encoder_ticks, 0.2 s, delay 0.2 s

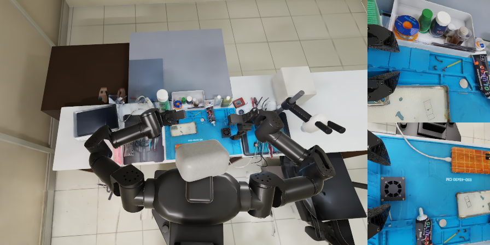R joints -38 -69 49 -126 -6 40 72, 355 -219 83, -5 35 -94, 99 11 -1, 71. L joints -50 50 -68 -123 27 64 -17, 456 101 31, 39 -35 -85, -92 -25 -32, 35. Camera 13 52 1230, 32 0 -95, 3 -100 1
1613,1268,2603,612,1977,2504,2864,71,1475,2614,1272,652,2350,2780,1858,35

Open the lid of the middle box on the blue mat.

1619,1169,2543,579,1901,2464,2871,71,1484,2602,1262,670,2341,2768,1866,36
